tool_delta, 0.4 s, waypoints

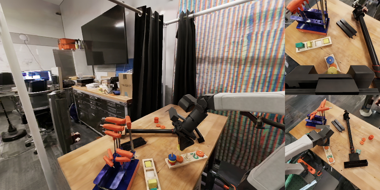R 177 371 470, -55 83 10, 14 -3 99, 32. Camera 470, -1 24 97, 100 2 0

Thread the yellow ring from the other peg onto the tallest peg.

R508484492478518528489
